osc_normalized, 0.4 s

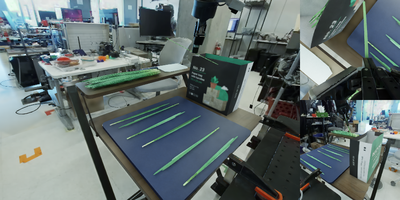R 651 -80 276, 18 -20 -96, -60 75 -27, 5. Camera 290 437 361, 68 -57 -46, -62 -78 4

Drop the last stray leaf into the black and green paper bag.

[-0.041, -0.284, 0.175, 0.096, -0.149, -0.293, 1.00]
